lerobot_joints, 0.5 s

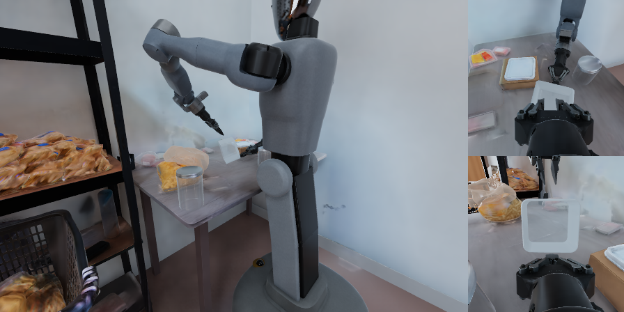R joints -155 -28 64 100 65 35 -2, 420 -150 22, 50 76 -42, 83 -55 -1, 0. L joints 133 67 -81 -77 -71 -1 55, 475 -63 171, -23 -63 -74, -94 34 0, 26. Camera -383 712 397, 67 -68 -30, -72 -70 0
{"right_j1.pos": -155.2, "right_j2.pos": -27.9, "right_j3.pos": 64.0, "right_j4.pos": 100.0, "right_j5.pos": 64.7, "right_j6.pos": 35.1, "right_j7.pos": -1.7, "right_grip.pos": 0, "left_j1.pos": 133.1, "left_j2.pos": 66.9, "left_j3.pos": -81.1, "left_j4.pos": -77.3, "left_j5.pos": -71.1, "left_j6.pos": -1.4, "left_j7.pos": 54.5, "left_grip.pos": 26}

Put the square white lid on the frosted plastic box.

{"right_j1.pos": -155.9, "right_j2.pos": -21.6, "right_j3.pos": 62.5, "right_j4.pos": 98.2, "right_j5.pos": 62.1, "right_j6.pos": 38.2, "right_j7.pos": -6.4, "right_grip.pos": 0, "left_j1.pos": 134.3, "left_j2.pos": 65.8, "left_j3.pos": -80.2, "left_j4.pos": -74.3, "left_j5.pos": -69.9, "left_j6.pos": -4.1, "left_j7.pos": 56.8, "left_grip.pos": 42}
